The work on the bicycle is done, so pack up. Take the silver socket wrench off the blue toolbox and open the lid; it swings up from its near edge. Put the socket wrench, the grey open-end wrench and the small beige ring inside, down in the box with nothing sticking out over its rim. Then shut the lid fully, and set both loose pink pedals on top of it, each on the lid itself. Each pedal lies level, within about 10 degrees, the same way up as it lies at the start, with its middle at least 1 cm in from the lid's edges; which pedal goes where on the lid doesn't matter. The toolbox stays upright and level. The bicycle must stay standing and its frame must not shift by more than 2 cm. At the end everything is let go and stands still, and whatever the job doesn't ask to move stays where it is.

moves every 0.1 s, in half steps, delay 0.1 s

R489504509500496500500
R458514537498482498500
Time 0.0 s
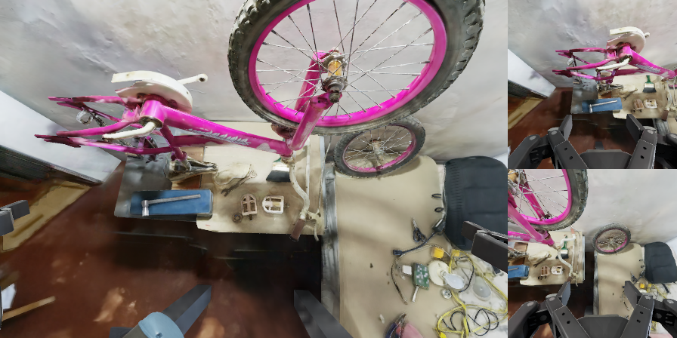C574 R585590254502589546600500495087 L403588261502587549600500497087

R410530573496464496500
R357550605492444497500
R309572623492428497500
R267596625491414495500
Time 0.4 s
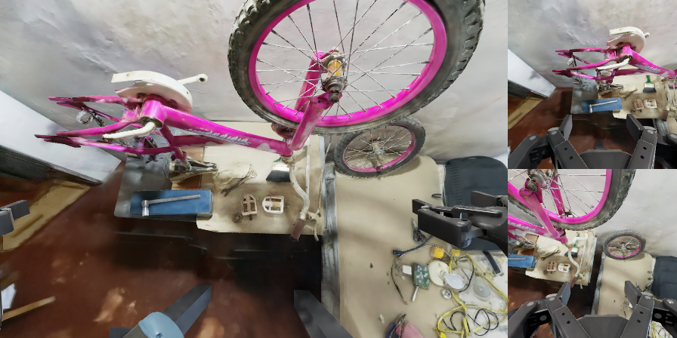C574 R567596268493590542598499520087 L403588261502587549600500497087

R229622610493406495500
R316584563496438498500
R302600543496436498500
R273622524498426500500
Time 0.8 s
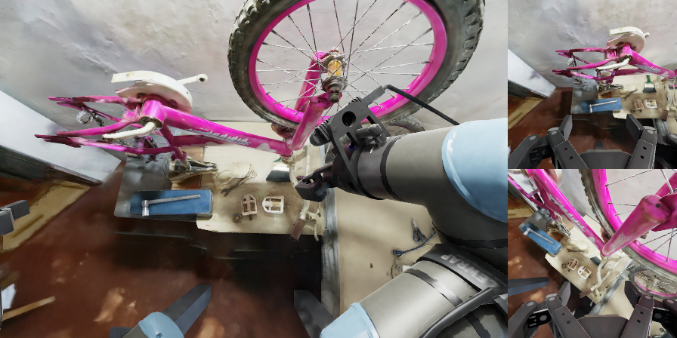C574 R527614285477592530577498564087 L403588261502587549600500497087

R297612517498434498500
R306618492498434502500
R293634469498430502500
R315622469498438502500
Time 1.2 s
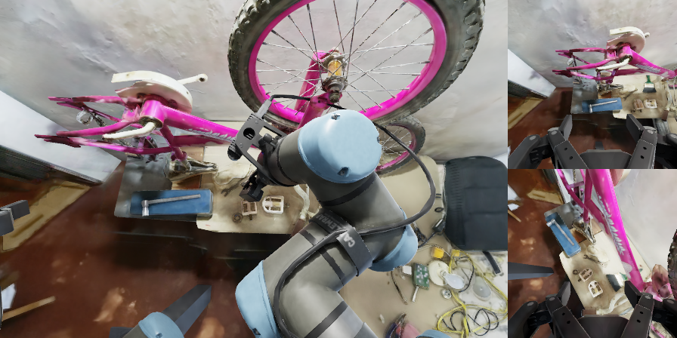C574 R484640285465593514537500593087 L403588261502587549600500497087

R342616454500444502500
R350618441500444504500
R319650416500432504500
R369614426498450504500
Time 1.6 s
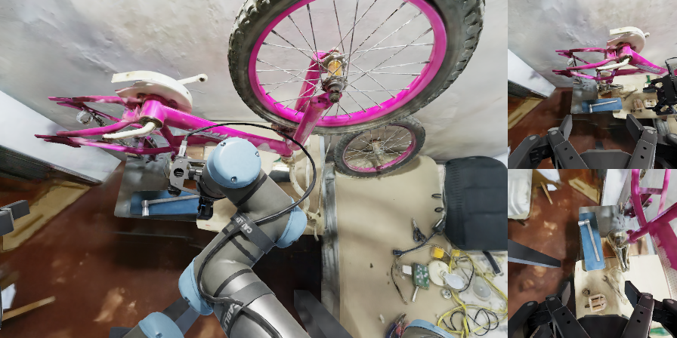C574 R458660277461592502505500600087 L403588261502587549600500497087

R422572451500468504500
R465532478500486502500
R491508493
hold
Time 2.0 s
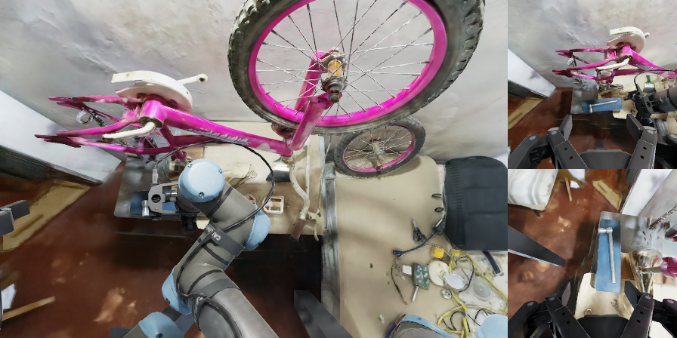C574 R445672268460591495486500599087 L403588261502587549600500497087

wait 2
R483510508
R441536527
R387572551
R350606562
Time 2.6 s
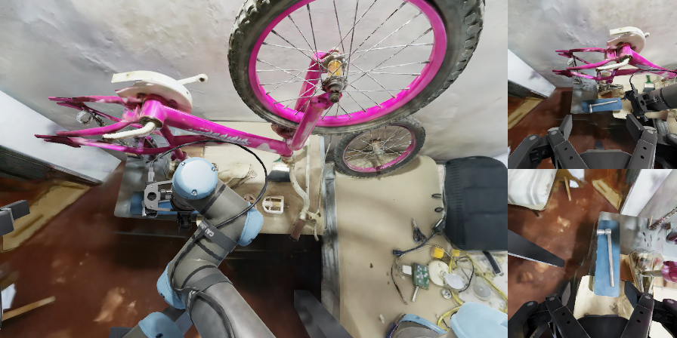C574 R439676271460591494487500599087 L403588261502587549600500497087

R346628558
R368626543
R413592528
R459544513
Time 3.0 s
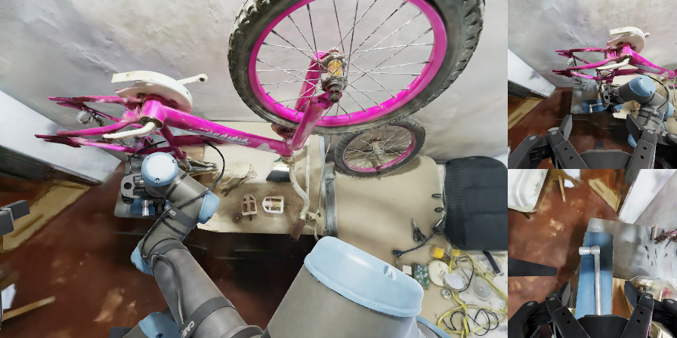C574 R412699281460592494486500599087 L403588261502587549600500497087

R488510503
hold
hold
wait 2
R500506500500500500485 L500500500500500500460
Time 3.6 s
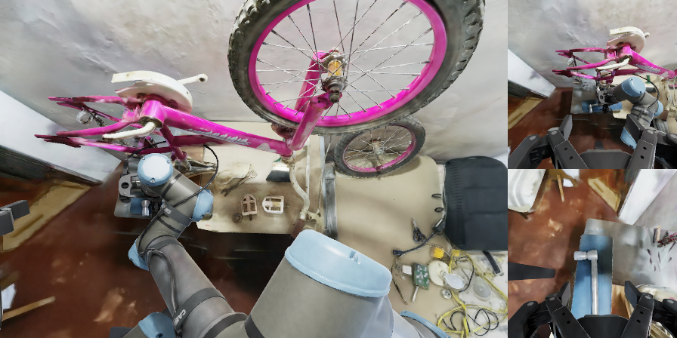C574 R410700282460591494487500599087 L403588261502587549600500497087

R500514498500500500485 L500500500500500500460
R500520498500500500470 L500500500500500500460
R502522496500500500484 L500500500500500500460
R502522496498500500470 L500500500500500500460
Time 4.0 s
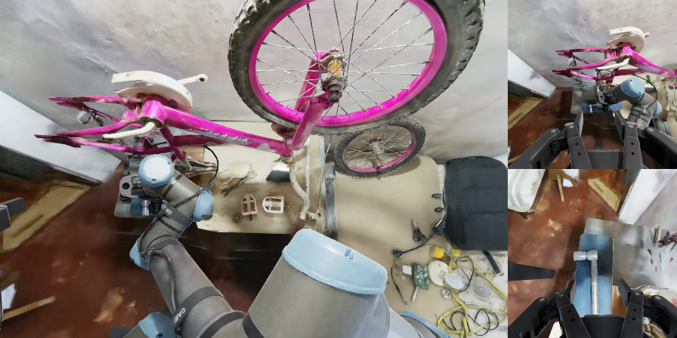C574 R410702282460591495487500599064 L403588261502587549600500497050

R502522496498500500484 L500500500500500500460
R500524496498500500476 L500500500500500500470
R502524500500500500490 L500500500500500500484
R502528500500500500491 L500500500500500500495
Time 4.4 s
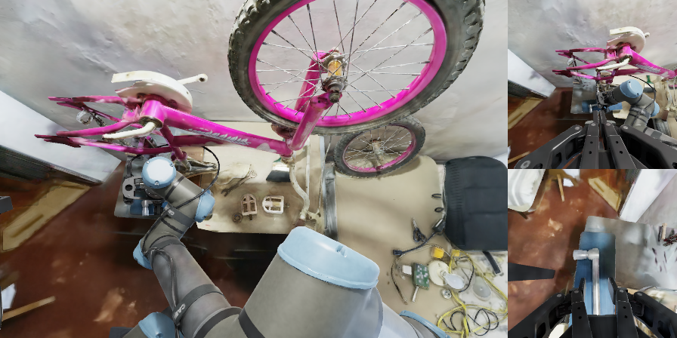C574 R410706281459591494486501599036 L403588261502587549600500497003

R502526500
R502520500
R502518500
R502518500
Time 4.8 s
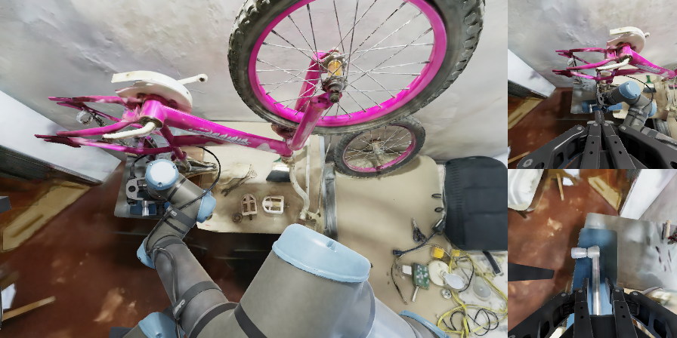C574 R410710281459591494486500599031 L403588261502587549600500497000

R502520500
R502516500
R502516500
R502510500
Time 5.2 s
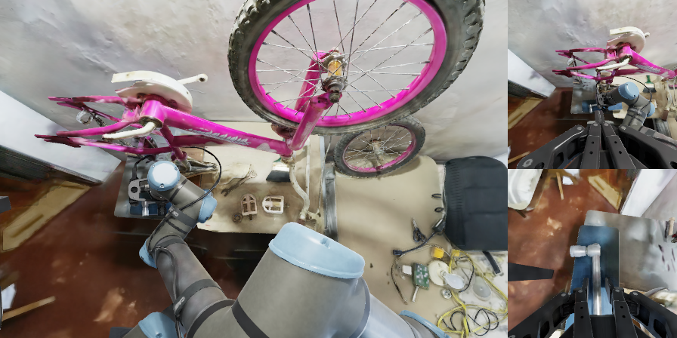C574 R410713281459591494486500599031 L403588261502587549600500497000

R502508500
R500504500
R500504500500500500468
R500502500500500500468
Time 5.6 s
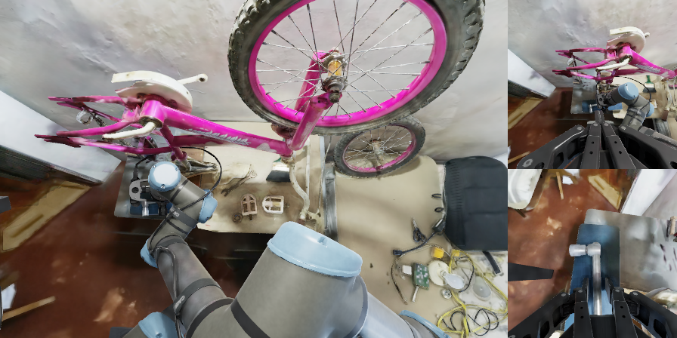C574 R410714281459591494486500599030 L403588261502587549600500497000

R502502500500500500470
R502502500500500498485
R502502500500500498487
R502502500500500498487
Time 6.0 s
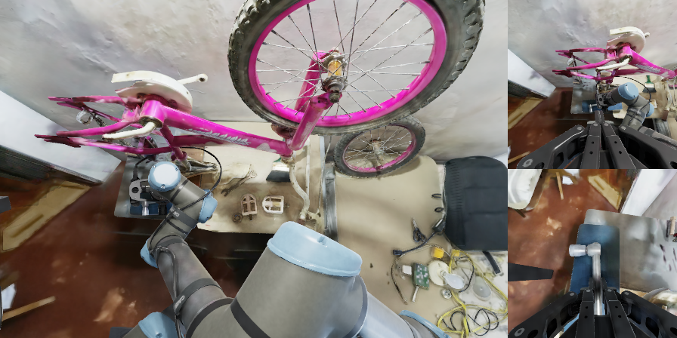C574 R410714281459591494486500599013 L403588261502587549600500497000

R502498500500500500487
R502494500
R502490500
R502488500
R500488500
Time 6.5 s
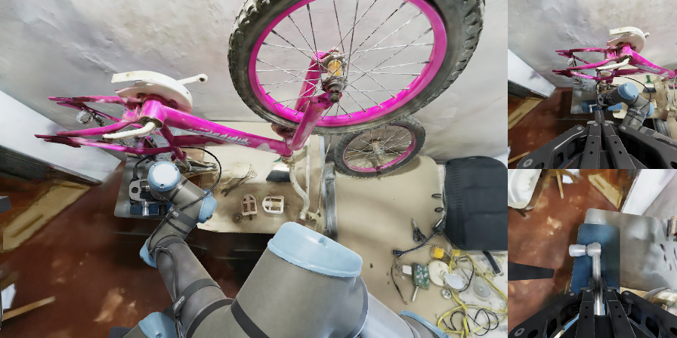C574 R410714281460591494486501599013 L403588261502587549600500497000

R500488500
R500490500
R500488500
R500490500
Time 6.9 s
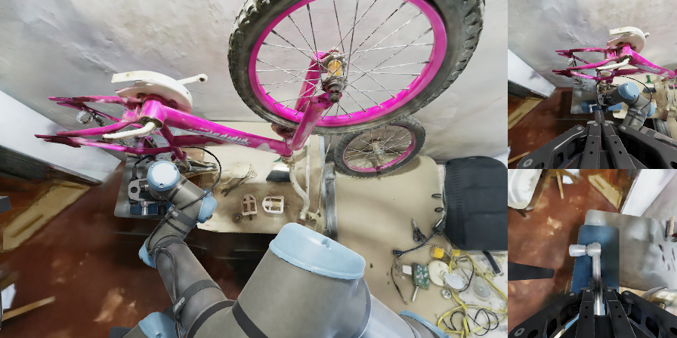C574 R410712281460591494486501599013 L403588261502587549600500497000

R498488500
R498490500
R498490500
R498488502
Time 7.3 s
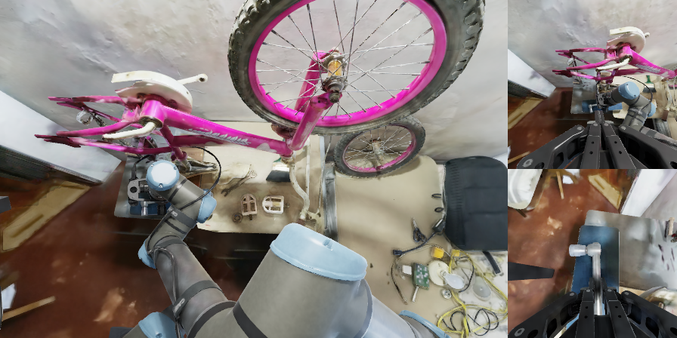C574 R410712281460592494486501599013 L403588261502587549600500497000

R498488502
R500490500
R500490500
R500490500
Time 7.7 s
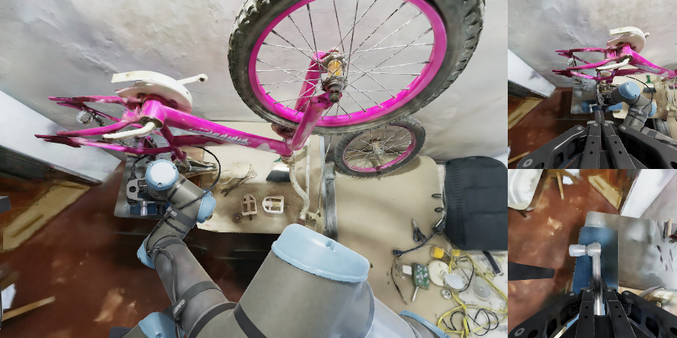C574 R410710281460591494486501599013 L403588261502587549600500497000

R500494500
hold
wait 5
R515498504
R559496509
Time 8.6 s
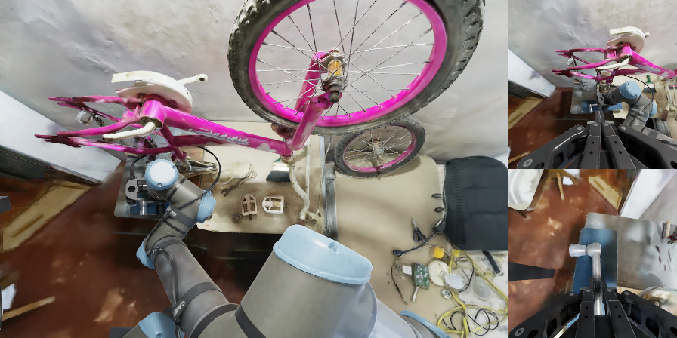C574 R411709281460591494486501599013 L403588261502587549600500497000

R620490514
R679486512
R713482500
R729484482
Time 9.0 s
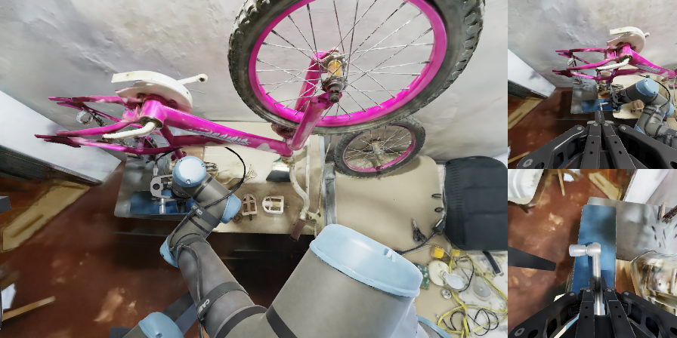C574 R433708282460591494486501599013 L403588261502587549600500497000

R725484464
R704486454
R662488455
R603492466
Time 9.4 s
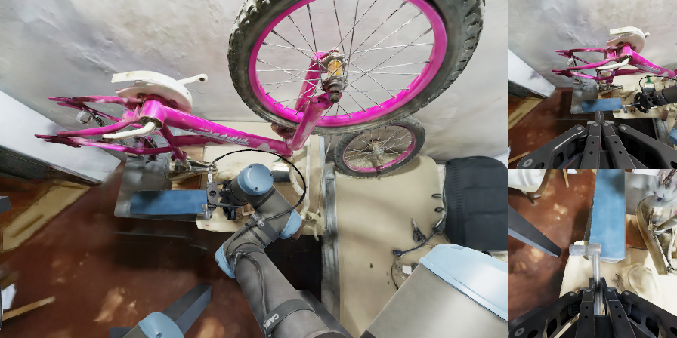C574 R476705275460591494487501599013 L403588261502587549600500497000

R545496485
R512500497
hold
hold
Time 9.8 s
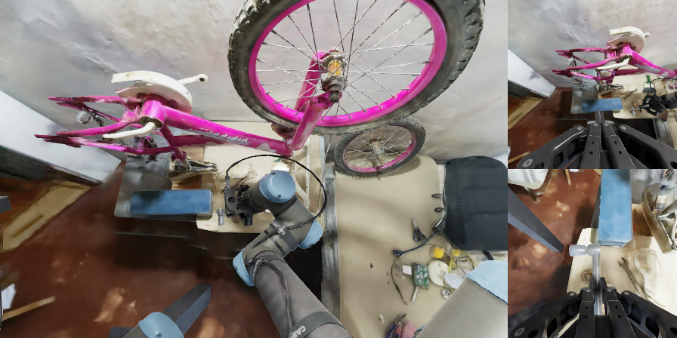C574 R481704272460591494486501599013 L403588261502587549600500497000

hold
L495506507
L476528523500504498500
L453562546498510496500
L427602567497518494500
L410638577497522492500
L398672576499524490500
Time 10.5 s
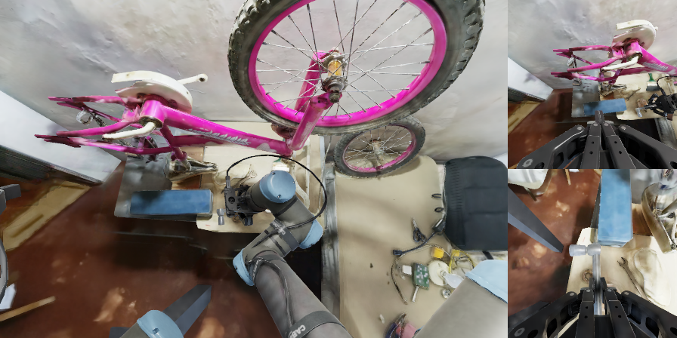C574 R482704273460591494486501599013 L394600270507588547599498490000

L395702566501526490500
L401728550505528487500
L415744528511530487500
L436750505515530486500
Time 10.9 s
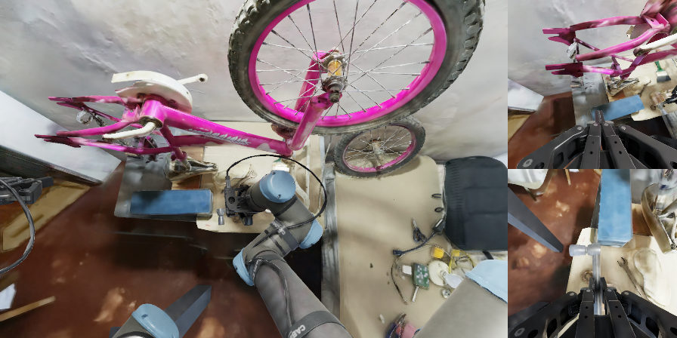C574 R482704273460591494486500599013 L374643282523585547595490471000

L462746482519528488500
L490734465521524488500
L517710452525522487500
L540680447527518489500
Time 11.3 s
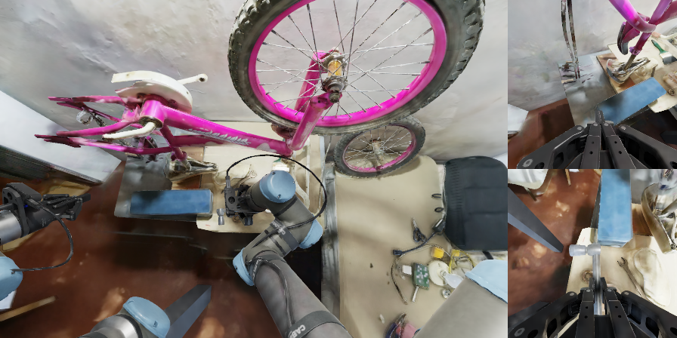C574 R482704273460591494486500599013 L370681278536578551589488456000

L556646445529516493500
L567614448530510495500
L569582456528508497500
L564556464524504499500
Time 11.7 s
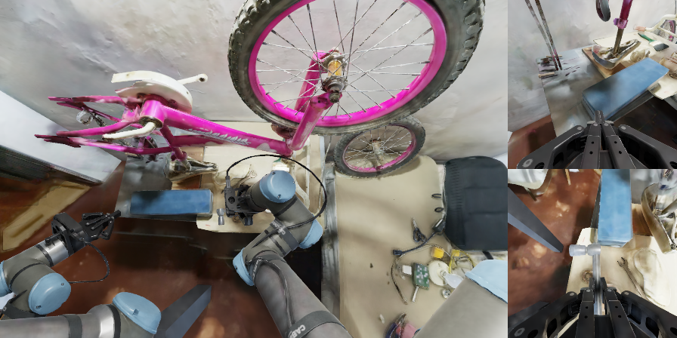C574 R482704273460591494486500599013 L380707268544566561584493446000

L556536476520504500500
L542520483516502500500
L525510491510502499500
L511502495
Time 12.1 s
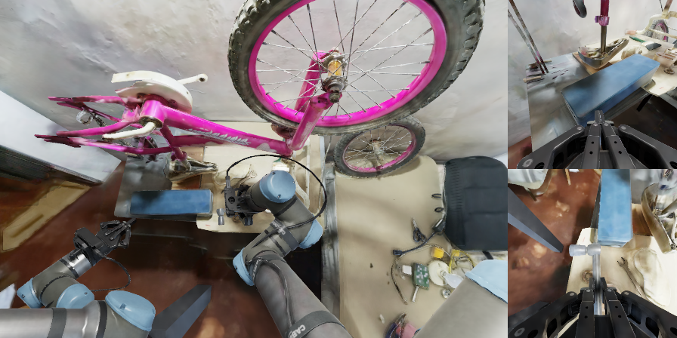C574 R482704273460591494486500599013 L389713264546558567583499444000

hold
hold
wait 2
R500500500506512501490 L500510502
R500500502512526503490 L500520504
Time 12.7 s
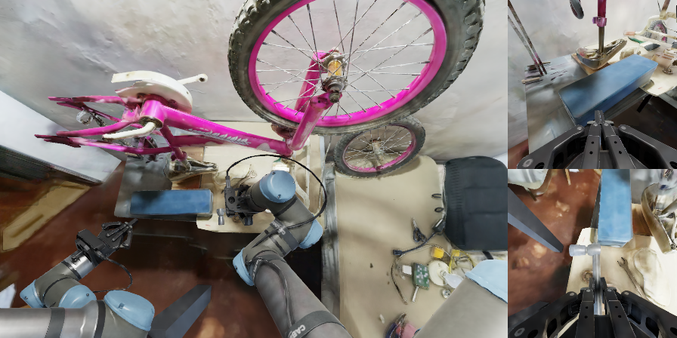C574 R481704273460591495487500599013 L390714264546557568583500444000

R500500500519536504490 L500528504
R498498502519536504490 L500528504
R500498500519534504490 L500528504
R500498502517534504490 L502528504
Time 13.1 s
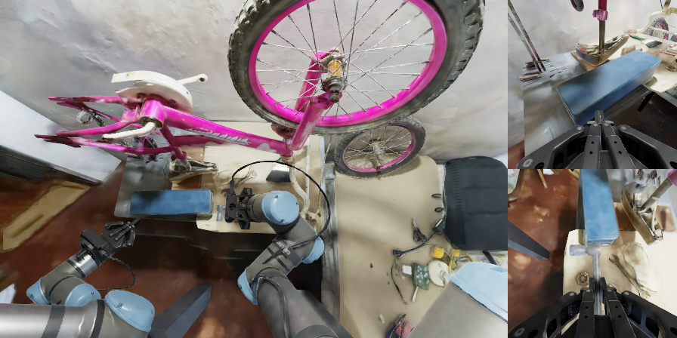C574 R481704274458590515510488599013 L390719264546557568583500444000

R502500498510522503490 L502526504
R500500498504510502490 L502526504500498500500
L501528506
L501528506
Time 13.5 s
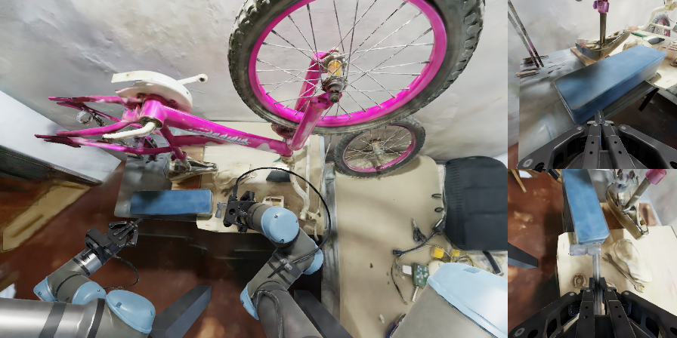C574 R482704274459588523520484597013 L390723265546557568583500444000

L499524508
L499520512
L501508512
L501498510
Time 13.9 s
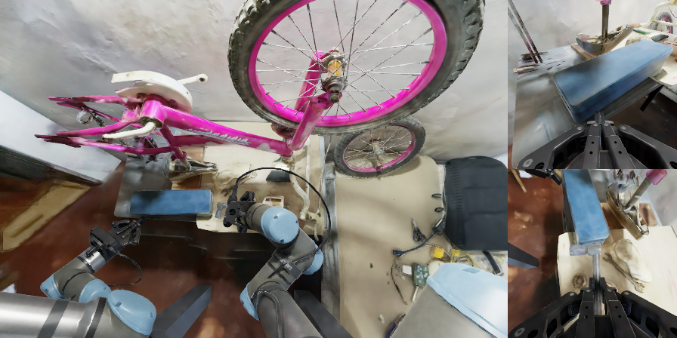C574 R482704273459588523520484597013 L390727267546557568583500445000

L501490508
L501490508
L501484508
L498478504
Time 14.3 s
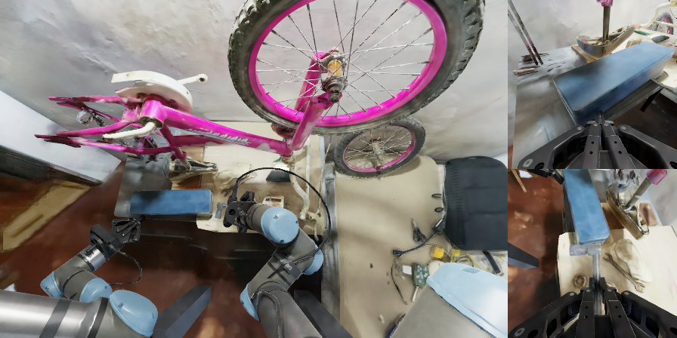C574 R482704273459588523520484597013 L390726268546557568583500445000

L500472502
L500472502
L500470504
L501470506
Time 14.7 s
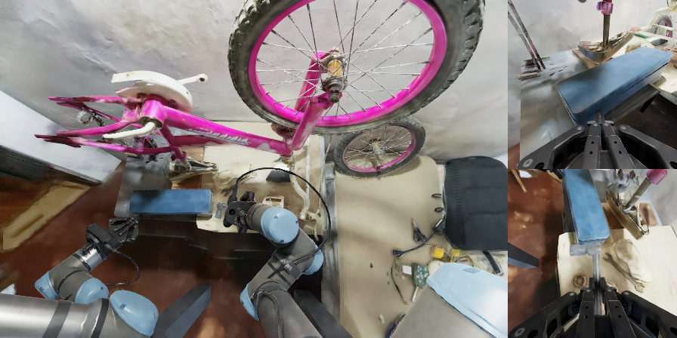C574 R482704273459588523520484597013 L390721268546557568583500445000

L501472506
L501476506
L499476510
L501476512
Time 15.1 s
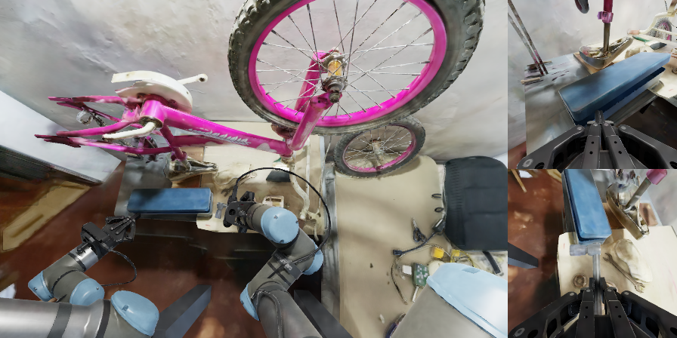C574 R482704273459588523520484597013 L390716269546557568583500445000

L500476514
L500480514
L500480516
L500480518
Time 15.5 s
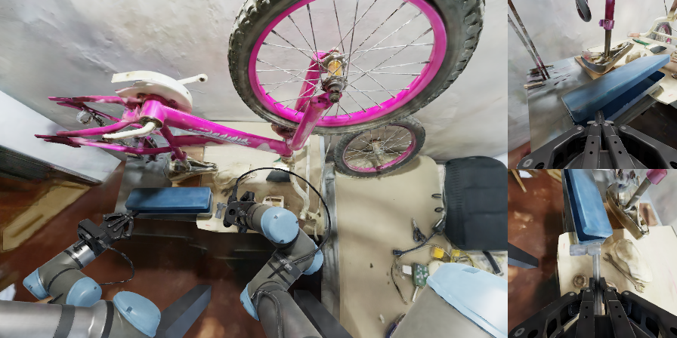C574 R482704273459588523520484597013 L390712272546557568583500445000

L500480518
L500482518
L498482520
L499482524
